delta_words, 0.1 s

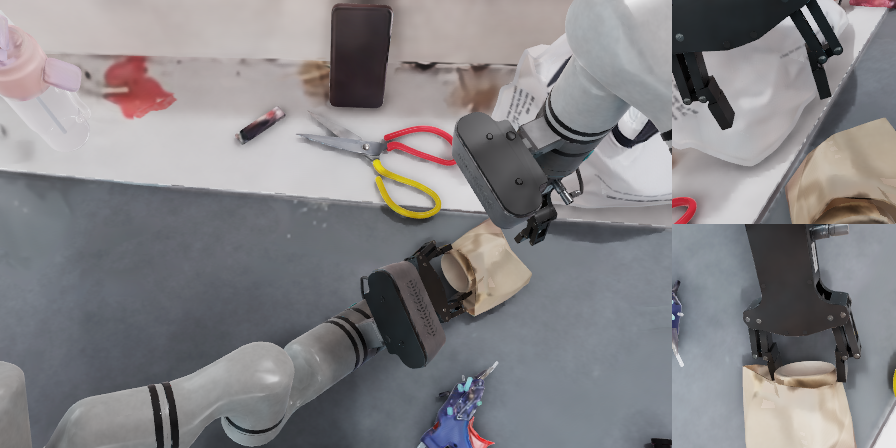R 217 586 265, 3 100 2, -43 0 90, 64. L 163 678 214, 69 49 53, 41 34 -85, 58. Camera 707, 2 92 38, 100 -3 0

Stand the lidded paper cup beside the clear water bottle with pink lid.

R right 0 tipaway 0 L right 0 tipaway 0 close 6
